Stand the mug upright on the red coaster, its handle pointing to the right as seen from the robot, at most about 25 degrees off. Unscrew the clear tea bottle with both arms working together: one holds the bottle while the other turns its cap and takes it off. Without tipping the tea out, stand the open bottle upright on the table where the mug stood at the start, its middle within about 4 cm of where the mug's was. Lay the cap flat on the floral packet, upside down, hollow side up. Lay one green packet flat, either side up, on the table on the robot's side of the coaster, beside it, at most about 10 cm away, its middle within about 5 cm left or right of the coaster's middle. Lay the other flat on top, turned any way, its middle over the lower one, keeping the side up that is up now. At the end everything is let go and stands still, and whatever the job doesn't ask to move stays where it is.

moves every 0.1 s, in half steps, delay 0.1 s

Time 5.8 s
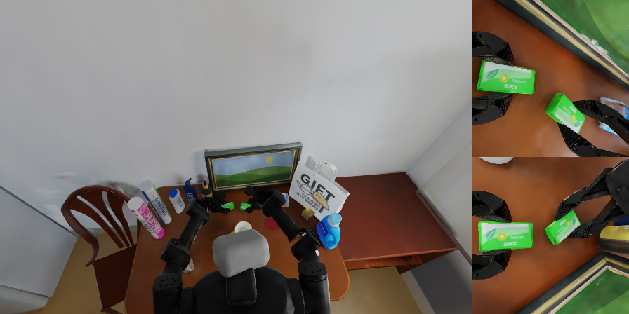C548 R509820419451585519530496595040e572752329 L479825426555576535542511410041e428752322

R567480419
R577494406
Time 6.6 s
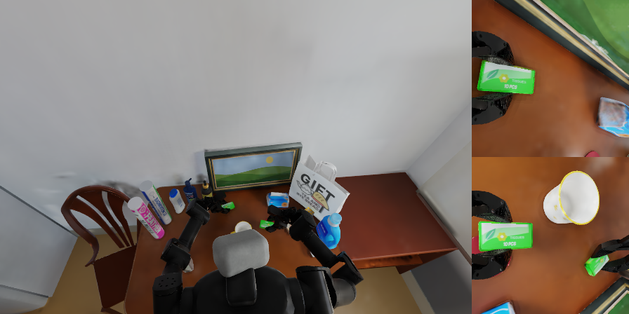C548 R539815384450585518525494597040e606752297 L479825426555576535542511410041e428752322

R551536446
R525544467
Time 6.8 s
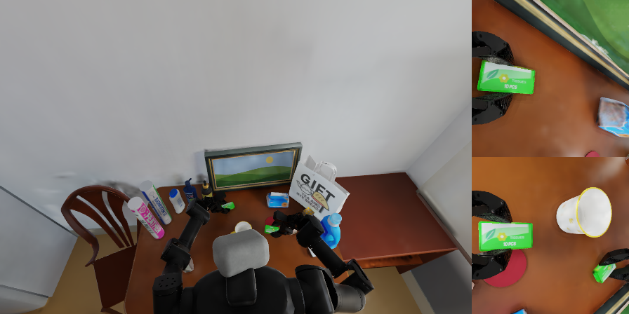C548 R545817377450585517524494597040e610750289 L479825426555576535542511410041e428752322

R513548486
R505536496
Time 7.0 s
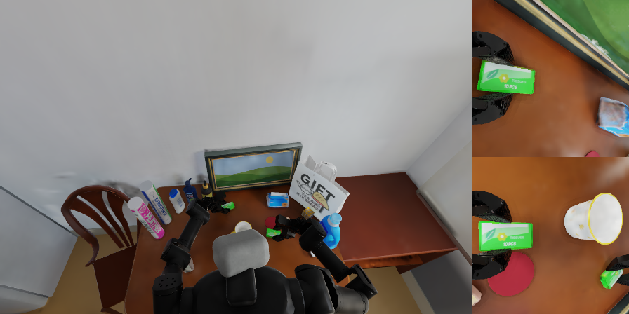C548 R547822375449585517523494597040e611750286 L479825426555576535542511410040e428752322

R502524495
R500508500
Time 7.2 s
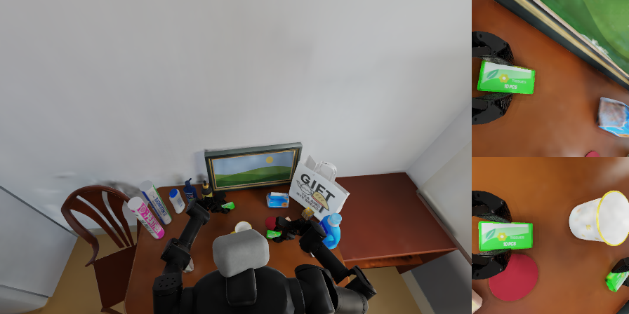C548 R548825374450585517524494597040e611750286 L479825426555576535542511410040e428752322

R501504502
hold
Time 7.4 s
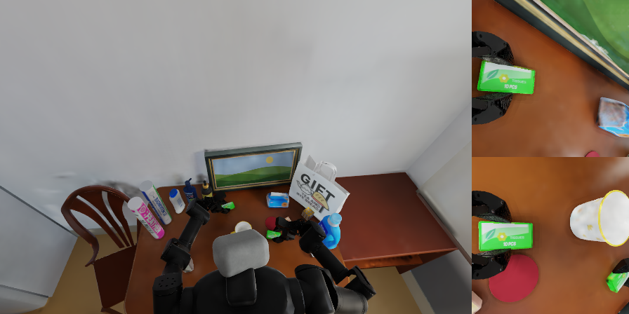C548 R548826374450585517524495597039e610751286 L479825426555576535542511410040e428752322

hold
hold
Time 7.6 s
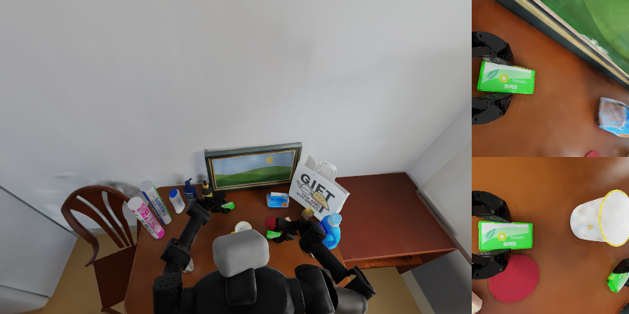C548 R548826374450585517524495597039e610751286 L479825426555576535542511410040e428752322

hold
R500500500500500500526
R500500500500500500526
R500500500500500500523
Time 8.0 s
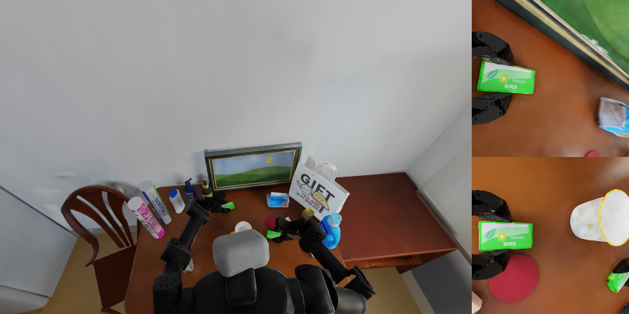C548 R548826374450585517524495597048e610751286 L479825426555576535542511410040e428752322

R500500500500500500510
hold
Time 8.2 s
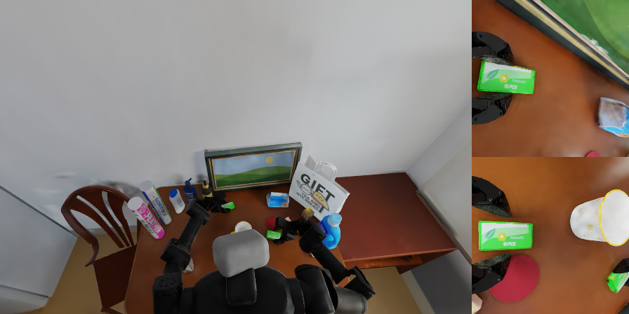C548 R548826374450585517524495597063e610751286 L479825426555576535542511410040e428752322

hold
hold
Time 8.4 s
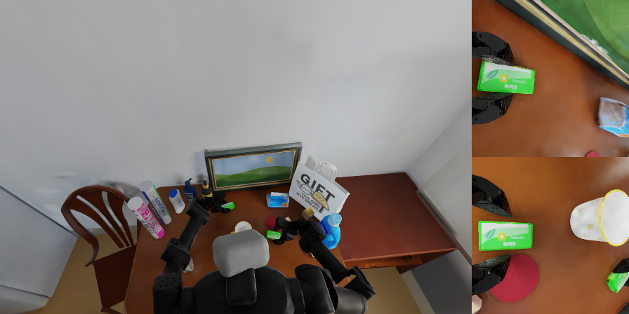C548 R548826374450585517524495597064e610751286 L479825426555576535542511410040e428752321

hold
R504486498 L499484498
R510470498 L496468495
R526442500498496494490 L517444488500504500490
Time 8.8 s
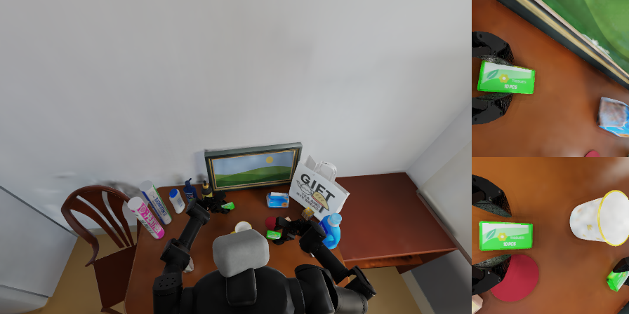C548 R548824374450585517524495597064e611750286 L479824425555576534542510410040e427752321

R540424502496494491490 L539428483502508499490
R559408516497492482483 L578430475504512498490
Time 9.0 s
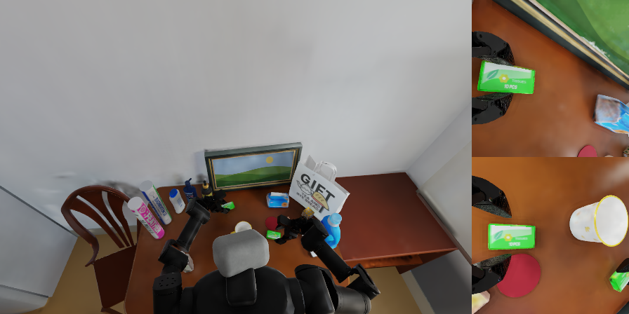C548 R551818373451586514522496597060e614747287 L480819423555577533541510409040e426753320

R573408519493488475487 L601446465502514499490
R571414524494486472490 L621452457501518497490
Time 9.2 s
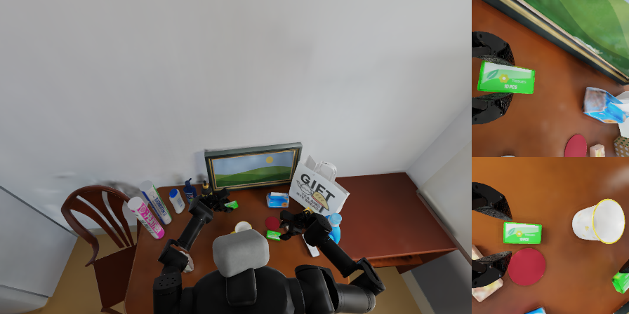C548 R558809374457590510519498598051e617741291 L488813420556577531538510408040e427753319

R569424523494488472495 L626452459502518499490
R549446518496492480500 L623458456502518499490e532490519
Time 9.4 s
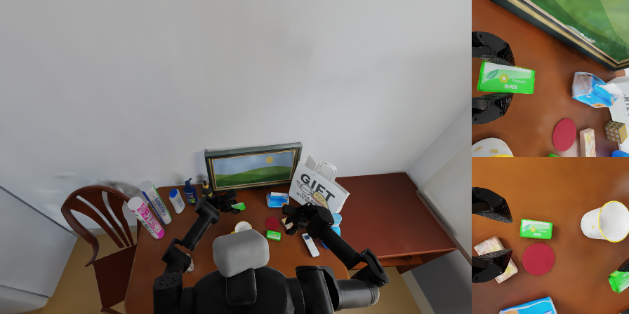C548 R566801376467594505513499599045e620735296 L500810415558577528532510406040e430754320

R533464516497494488500 L622456454504520498490e532488519
R517486504498498494500 L606474442503518501490
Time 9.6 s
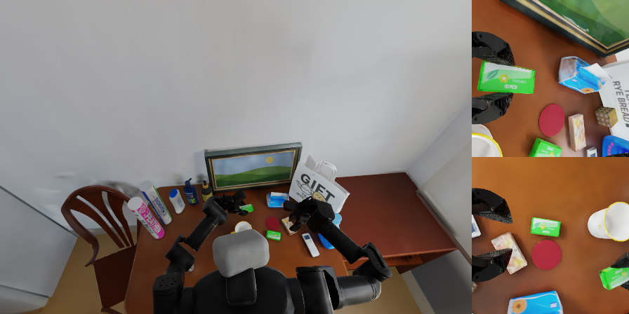C548 R570796378472596503510500599044e621731299 L512807410560577524527509404040e434753321

R506494504 L604486427502518499490
L597500412501518497490
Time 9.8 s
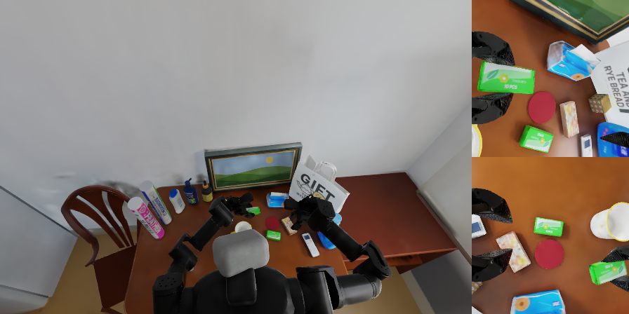C548 R572795378474596503510500599044e622730300 L522805404561577521521510403040e437753321

L592510406502518499490
L591514402502516499490e520512487
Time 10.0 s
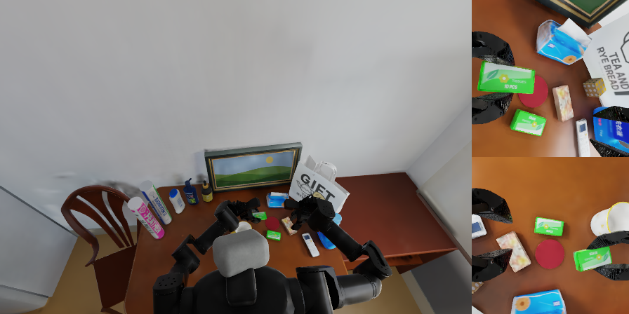C548 R572795378474596503510500599044e622730300 L532806395562576517515510402040e440755320

L591512402499516498490e522508491
L571524422500516500490
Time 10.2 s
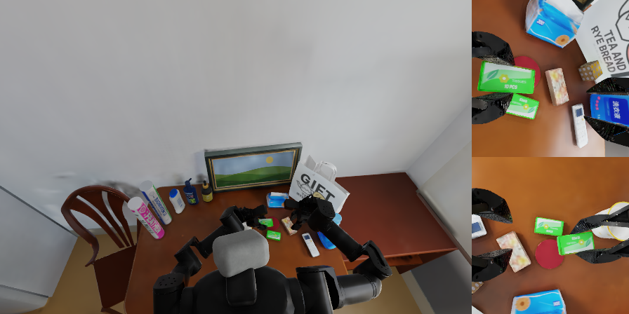C548 R572795378474596503510500599044e622730300 L541808385563576514510510401040e442757318

L557536441502512499490
L531548467500506500490
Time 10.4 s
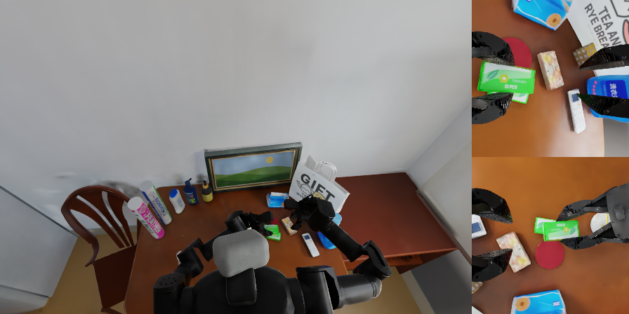C548 R572795378474596503510500599044e622730300 L547811377564576511505511401040e444758316

L515550485
L504534498e496496506
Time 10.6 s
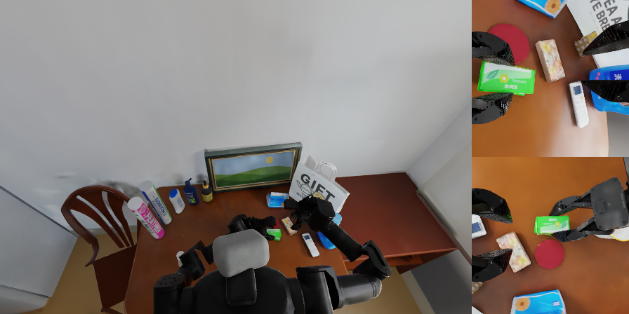C548 R572795378474596503510500599044e622730300 L550816374564576510503510401040e446759315

L502518499e492492512
L499502509
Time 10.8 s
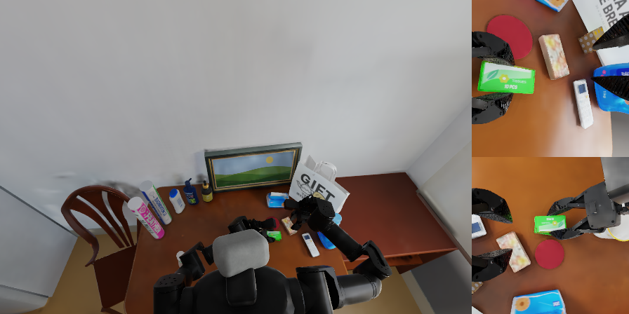C548 R572795378474596503510500599044e622730300 L551820373564576509503509400040e446759315

Re503490503 L499498507
Re503490503 L501494506
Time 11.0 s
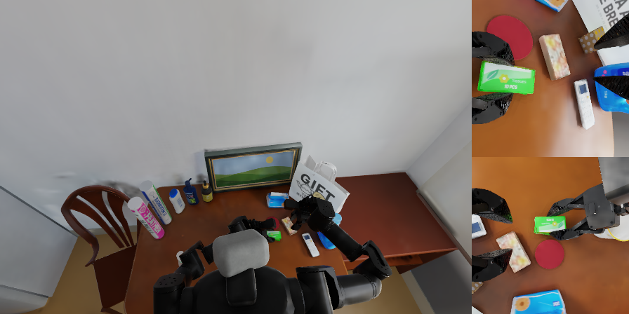C548 R572795378474596503510500599044e622730300 L550821373564576510503510401040e445759315

L501494506
L501494506
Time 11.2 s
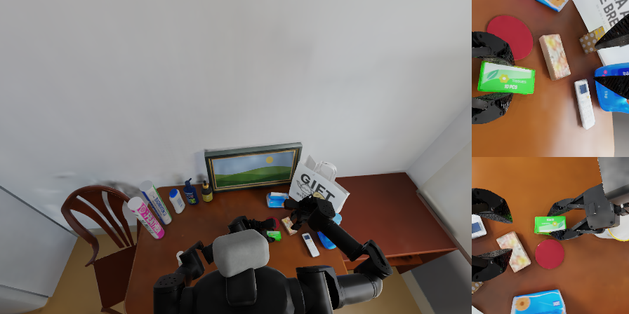C548 R572795378474597503510500599044e622729300 L550821373564576510503510401040e445759315

L501494506
L502496504
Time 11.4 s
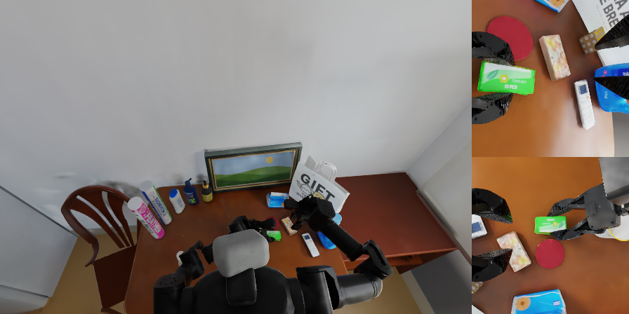C548 R572795378474597503510500599044e622729300 L550821374564576510503510401040e445759315

L501496502
hold
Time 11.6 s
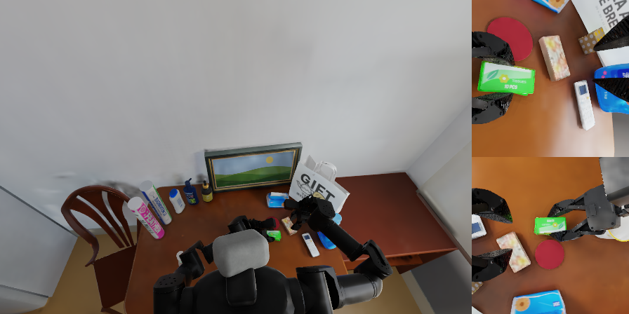C548 R572795378474596503510500599044e622729300 L550820374564576510503510401040e445759316

hold
L500498500500500500525
L500500500500500500525
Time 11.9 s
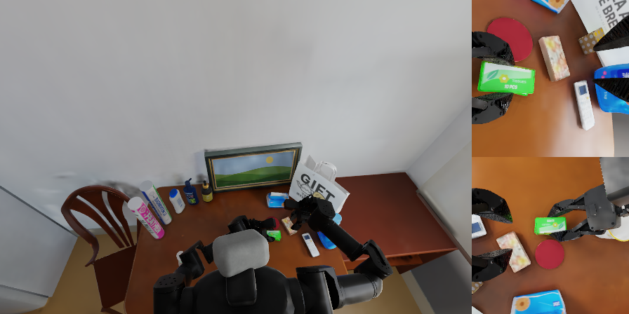C548 R572795378474596503510500599044e622729300 L550820374564576510503510401041e445759316

L500500500500500500522
L500500500500500500510
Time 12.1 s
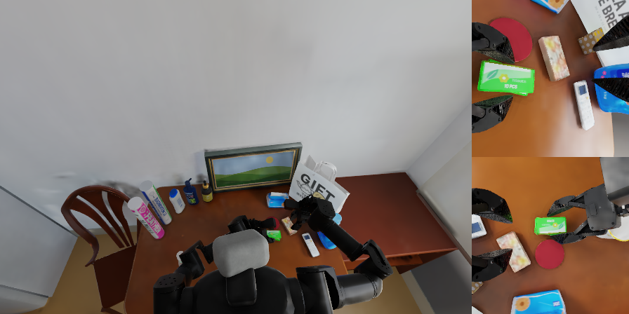C548 R572795378474596503510500599044e622729300 L551820374564576510503510401058e445759316

hold
hold
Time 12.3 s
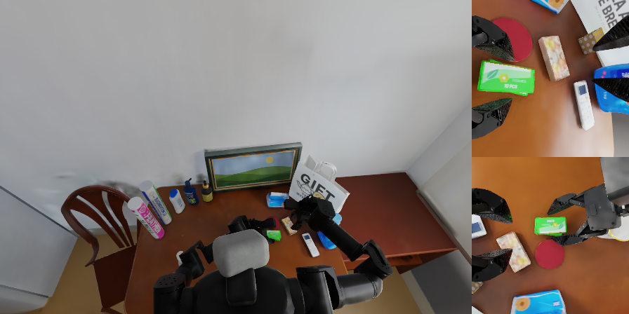C548 R572795378474597503510500599044e622729300 L551820374564576510503510401064e445759316

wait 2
L493484499
L488470498
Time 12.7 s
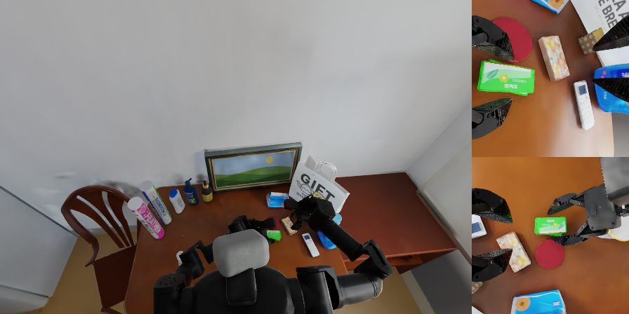C548 R572795378474597503510500599044e622729300 L550820374564576510503510401064e445759316

R484500503499500498500 L467444495501500497500
R469502504498500496500 L447426488500500496500
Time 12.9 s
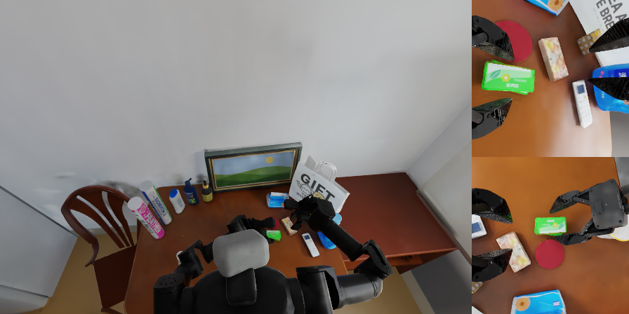C548 R572795378474597503511500599044e622729301 L548816373564576510503510401064e442758316

R430502508495500493500 L423424483501498493500
R403502513492502492500 L411428475502496490500
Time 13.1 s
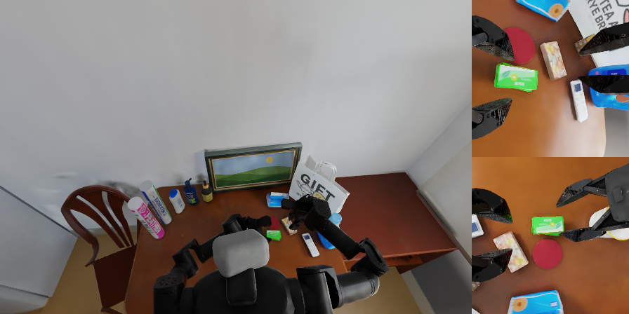C548 R568795379477597502512501599044e619731305 L542808372565575510503510401064e435758315

R377500518492498492500 L397438468500496489500
R376500521493500488500e417502610 L395440464500496489500e394496450
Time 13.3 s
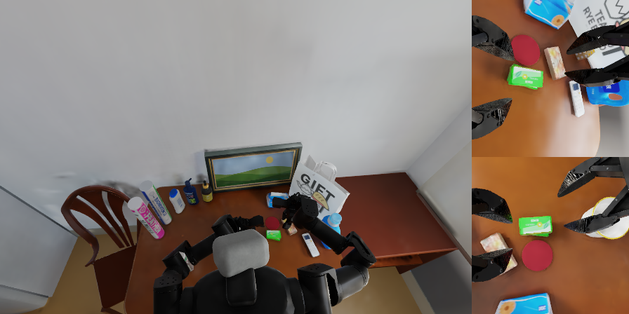C548 R557796380480598499513504599044e612735313 L533801369568573511505510401064e425759312

R374500521493500488500e406486615 L391440469500494489500
R379500522494500485500 L392440470500494489500
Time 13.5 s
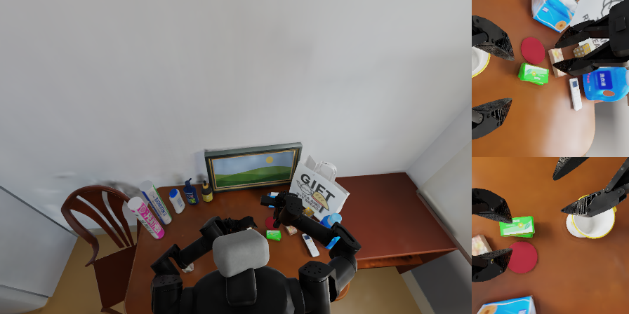C548 R544796382483599496514507599044e603735324 L522795365571570511506509401064e415758307

R379500523492502486500 L393440470500496489500
R379502522493500488500 L393440470500496489500
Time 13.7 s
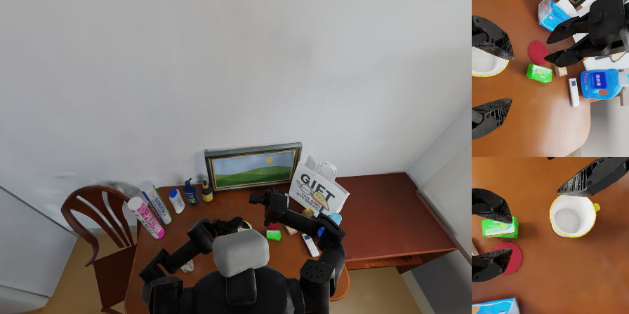C548 R532796384488599493516509598044e592734334 L511788361573567512508509401064e405757300

R390502523494502487500 L390440471501494491500
R397502518493502488500e380456554 L390440471501494491500
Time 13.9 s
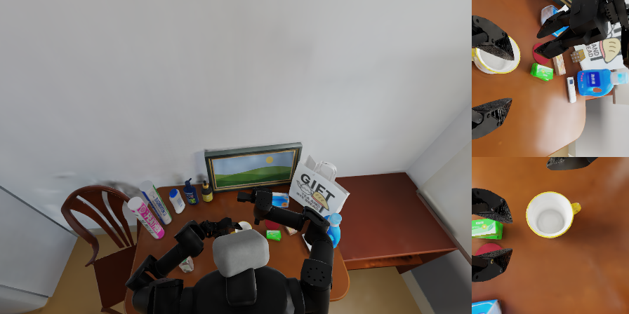C548 R519796386492599490517511598044e578732342 L501782358576564512509508401064e396754292

R426500515496502491500e411456536 L390444471502494490500e442468396
R455494517499502494500 L388452472501494491500e454468389
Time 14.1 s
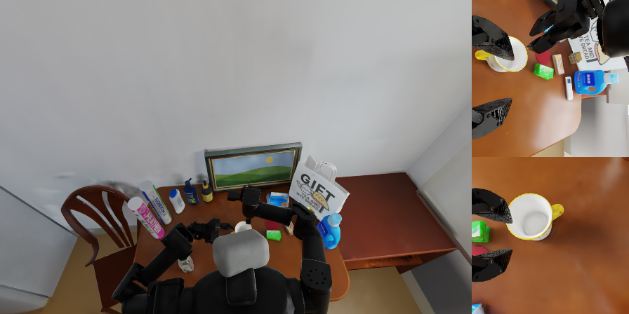C548 R509797387495599487517513598044e567728347 L490776354578561513510507401064e389750282

R482500510 L386472468498492490507
R494500502 L381490471501492491507
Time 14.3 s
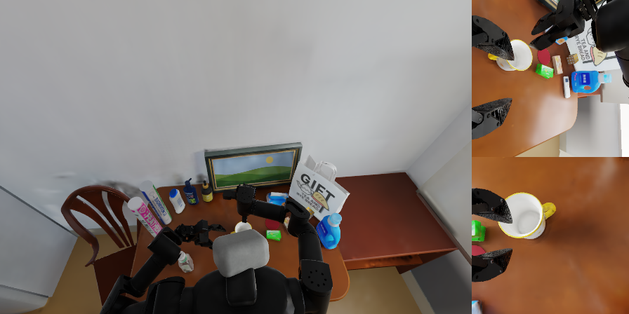C548 R505797388497599487519513597044e562726348 L479771351581557514512507401064e385747271

Re502484506 L377518466499492492510
Re503480507 L375532467497492493507
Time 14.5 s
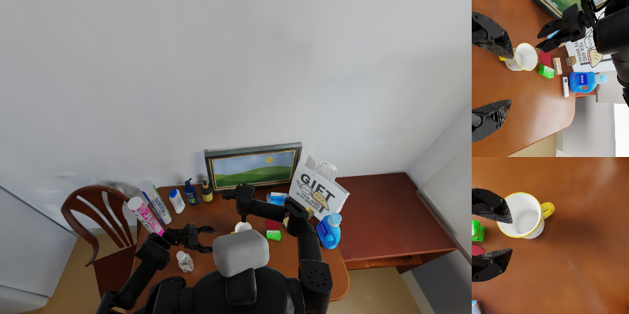C548 R505797388497599487519513597044e561725349 L468770347583554515513507401070e383744259

R502496504 L375538467496492491509
L375538467498492490507
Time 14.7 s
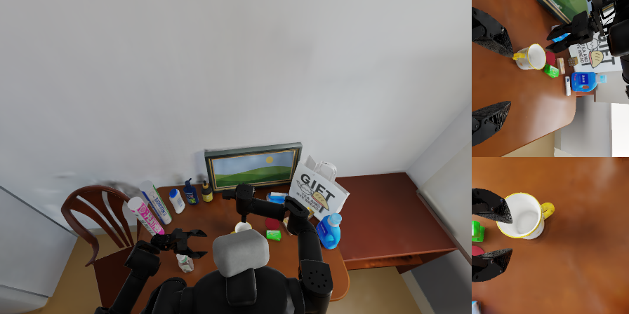C548 R505797388497599487519513597044e561724349 L456772343585551515514506401075e385742249

L377538466498490490509
L377536466498490490507
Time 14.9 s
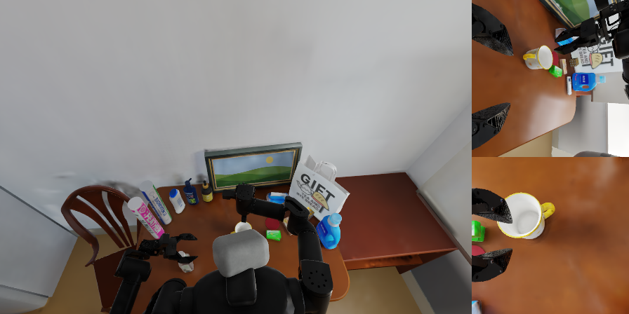C548 R505797388497599487519513597044e561724349 L444776339586548516516505401079e388743242

L378534465498492490509
L379536467498492490507
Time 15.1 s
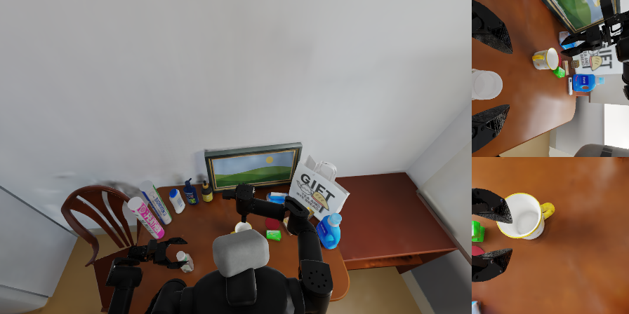C548 R505797388497599487519514597044e561724349 L432779335588545518518504402084e390743239

Re502484506 L388540468497492488506
Re502484506 L395542473497492488500e482492519
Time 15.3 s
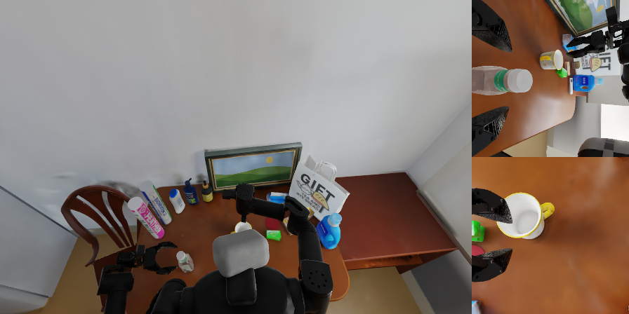C548 R505797388497599487519514597044e561723349 L420782331589541519519503402089e390744239

R503496503 L432552484498494490500e478490525
L463566485497496493500
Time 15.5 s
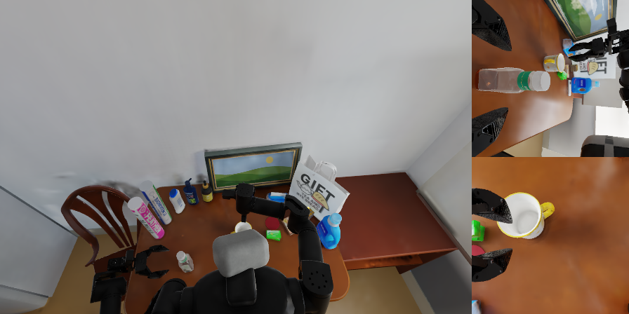C548 R505796389497599487519513597044e562722350 L410786329590537521522502403091e389744241

R500504496 L495556493497498493500
L510544502e495502518
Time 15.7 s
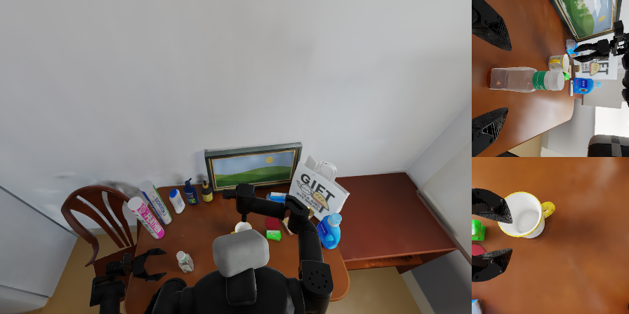C548 R505797388497599487519513597044e562722350 L407793328591536522523501403091e388745244

L510524502e489492509
L502510495
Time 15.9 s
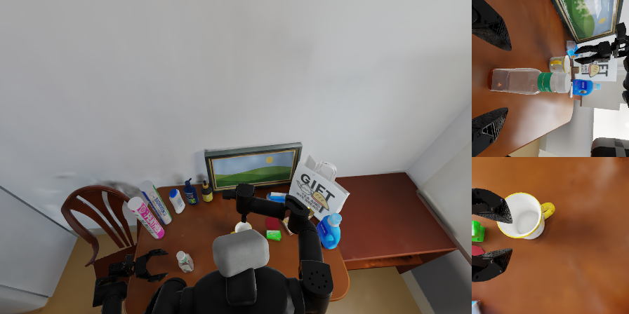C548 R505797388497599487519513597044e562722350 L408796329591534522524501403091e388745245

L501504497
hold
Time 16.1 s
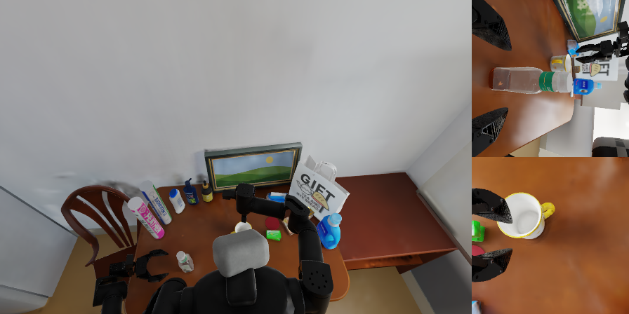C548 R505797388497599487519513597044e562722350 L409797328591534522523500403091e388745246

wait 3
R500508500 L512506502
R499516498 L521510504
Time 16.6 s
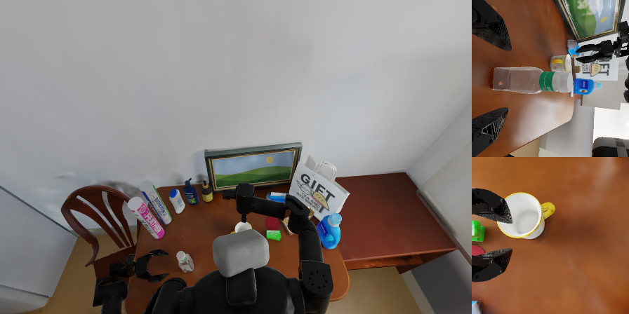C548 R505797388497599487519513597044e562722350 L409797329591535522523500403091e388745246

R498536494 L546518506
R497550493 L564524512e498496496
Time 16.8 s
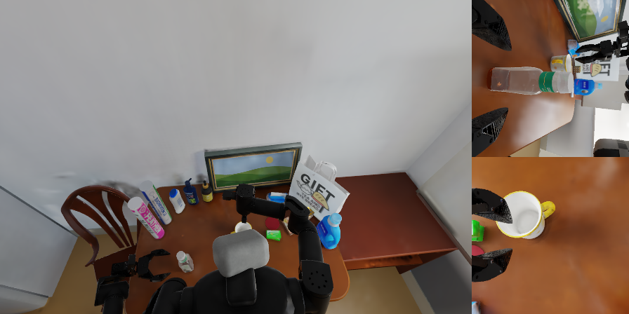C548 R505799388498599487519513597044e562723349 L412798330591535522524501403091e388745245

R497558488 L573526512e499498498
R495558489 L571526509
